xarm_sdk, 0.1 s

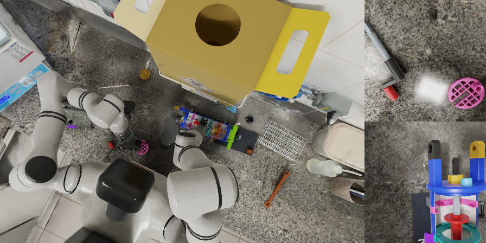R 316 -136 84, 32 -13 -94, 95 8 31, 8. L 117 94 80, -32 -13 -94, 39 -92 0, 12. Camera 216 -84 933, 10 4 -99, 41 -91 0
right.set_servo_cartesian([316.4, -136.1, 84.5, 161.6, 8.3, 92.2])
right.set_gripper_position(109)
left.set_servo_cartesian([116.8, 93.7, 80.0, -179.9, 20.1, 22.8])
left.set_gripper_position(163)

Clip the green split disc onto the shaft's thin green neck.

right.set_gripper_position(357)
left.set_servo_cartesian([116.9, 93.7, 80.1, -179.9, 20.2, 22.8])
left.set_gripper_position(162)
